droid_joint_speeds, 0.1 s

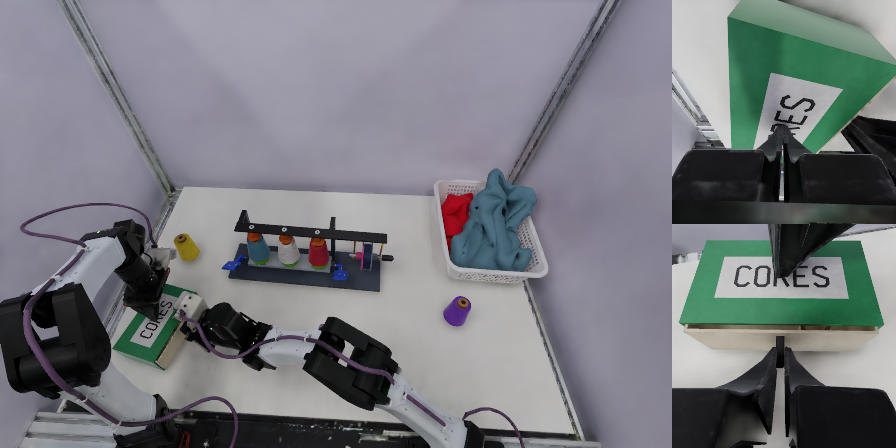R joints 68 142 96 31 -8 -1, 226 320 47, 22 94 -26, 97 -23 -1, 8. L joints 19 98 71 -62 0 18, 255 402 76, 0 0 -100, 2 -100 0, 0. Camera -73 -54 849, 63 3 -77, 5 -100 0

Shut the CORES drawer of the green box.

[0.00, 0.03, 0.05, 0.00, 0.00, 0.00, 1.00, 0.00, 0.00, 0.00, 0.00, 0.00, 0.00, 1.00]
